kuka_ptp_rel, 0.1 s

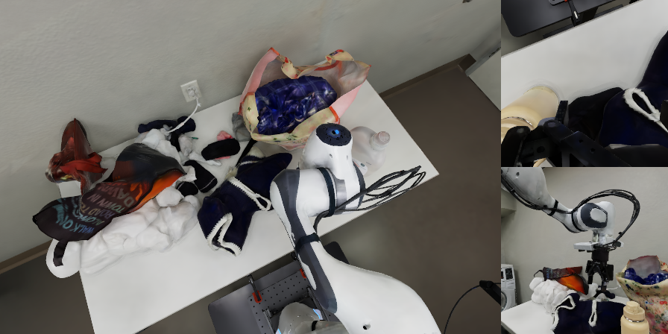R joints -10 -20 -12 -133 -2 103 0, 364 -144 293, -17 12 -98, 37 93 5, 89. Camera 287 60 1081, 30 -14 -94, -43 -90 0

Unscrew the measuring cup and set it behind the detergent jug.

PTP_REL {A1 -1.33, A2 1.62, A3 -0.90, A4 2.87, A5 -0.04, A6 -0.38, A7 2.96}
